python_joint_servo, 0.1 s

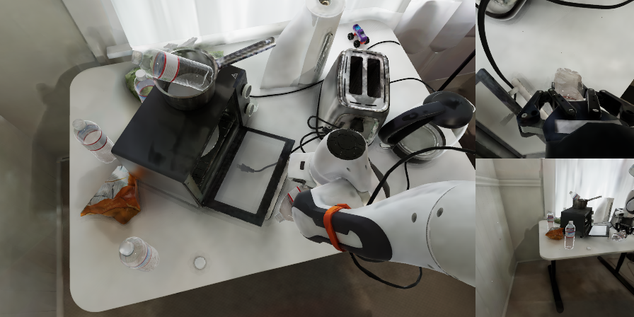R joints 6 20 -6 -134 -6 156 -102, 523 -2 24, 3 -5 -100, -95 -32 -1, 60. Camera 322 268 856, 40 -10 -91, -26 -97 0
arm.servo_j([0.099, 0.345, -0.097, -2.335, -0.107, 2.723, -1.783])
arm.gripper.move(0.060)

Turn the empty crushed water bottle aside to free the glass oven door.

arm.servo_j([0.116, 0.366, -0.113, -2.318, -0.124, 2.719, -1.760])
arm.gripper.move(0.020)
